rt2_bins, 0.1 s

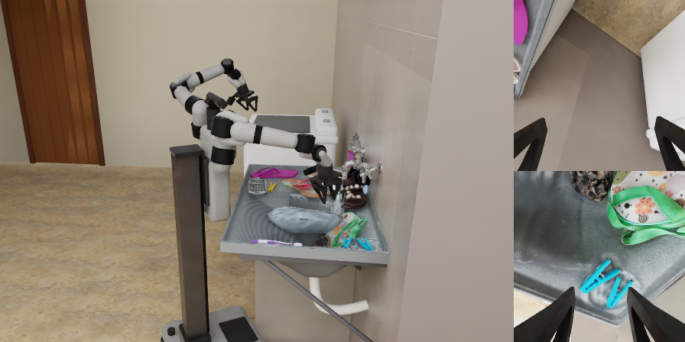R 285 -540 139, 15 -7 -99, 98 15 14, 43. L 340 339 288, 38 -8 -92, -11 99 -13, 89. Base. Camera -532 -1819 792, 36 87 -34, 92 -39 0

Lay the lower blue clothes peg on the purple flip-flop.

0 134 123 125 130 129 120 135 128 128 128 128 128 128 2 128 128 128
